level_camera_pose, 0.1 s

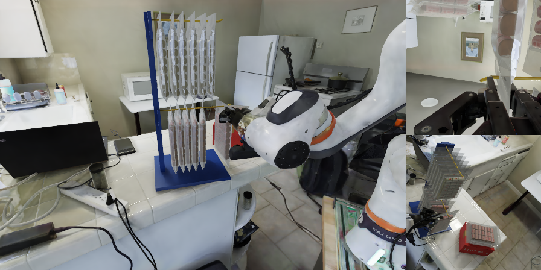R 96 213 661, -24 4 97, -97 1 -24, 16. Camera 466, 0 42 91, 100 0 0
R524553415476504597403501476016

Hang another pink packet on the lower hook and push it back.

R523553415475500597403500475015
